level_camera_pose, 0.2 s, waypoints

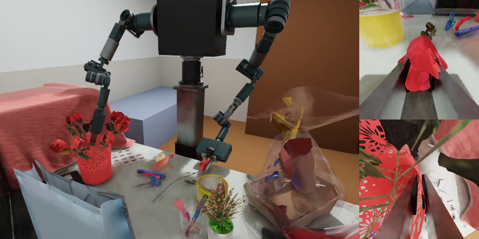R -395 427 870, -29 94 -16, -33 6 94, 5. L 111 542 840, -50 43 -75, -83 1 56, 16. Base. Head 0 58. Camera 569, 0 34 94, 100 0 0
R401607468471594484467506594005 L528635460450543425417501556016 B500500500 E500500

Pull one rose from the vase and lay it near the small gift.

R401607468471594484467506594000 L527636460449544426418501557056 E500499
